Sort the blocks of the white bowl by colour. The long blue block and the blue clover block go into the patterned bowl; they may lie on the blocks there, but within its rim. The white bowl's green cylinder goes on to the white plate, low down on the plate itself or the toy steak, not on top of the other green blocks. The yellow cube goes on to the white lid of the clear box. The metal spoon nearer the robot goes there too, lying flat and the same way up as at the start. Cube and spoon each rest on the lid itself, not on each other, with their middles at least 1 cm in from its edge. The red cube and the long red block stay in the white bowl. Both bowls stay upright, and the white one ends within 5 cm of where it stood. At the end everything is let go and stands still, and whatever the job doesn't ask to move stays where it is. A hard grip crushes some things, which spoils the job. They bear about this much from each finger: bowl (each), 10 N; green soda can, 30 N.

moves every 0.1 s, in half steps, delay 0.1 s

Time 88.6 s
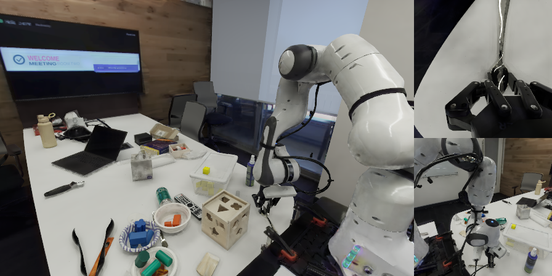C520 R573667446500600500401500484037e583498416

R510452472
R504416479500504500490
R499382487500506500490
R477366529499512498490
R457364559497518499490
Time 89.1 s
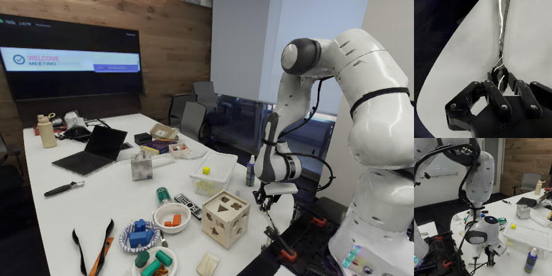C520 R573659447499600502401499485037e584492413

R448384569495522498490
R446406570495522498490
R452428563497520497490
R454446562496520495490
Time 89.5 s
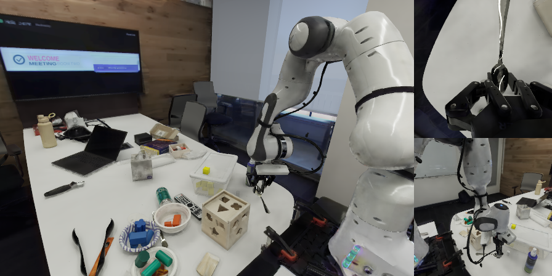C520 R564644460498600502400498493037e583483406

R455456564496520495490
R455460564496520495490
R453462569497520497490
R452466572497520497490
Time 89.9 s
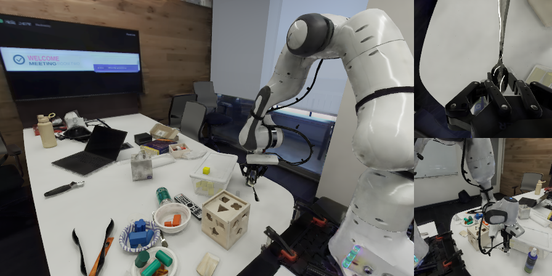C520 R558638470498600502400498500037e580482404

R452472572497520497490
R451474574496520495490
R448476573496520495490
R448476573496520495490
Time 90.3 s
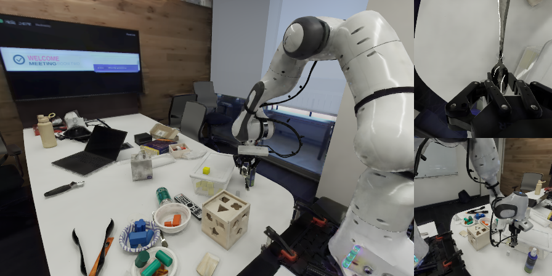C520 R551633482498600501400498508037e578484405

R446478574497520497490
R444482575497520497490
R444484575497518497490
R443494573496518495490
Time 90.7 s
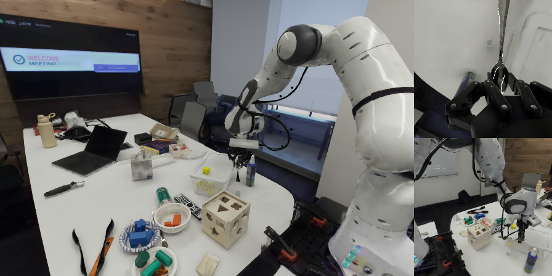C520 R543630493498600501401498515037e575489408

R441500572496518495490
R441510567496518495490
R443514560497516497490
R450516551497514497490
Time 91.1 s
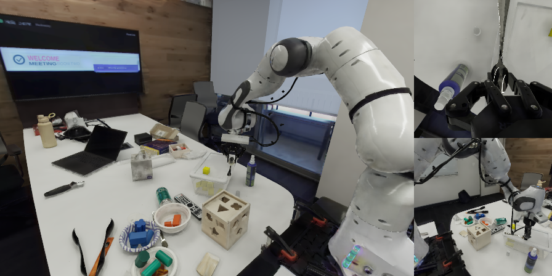C520 R536630503498600501402498522037e572497411

R458512539498512496490
R465512530498510494490
R470512521498508494490
R474510515496506495490
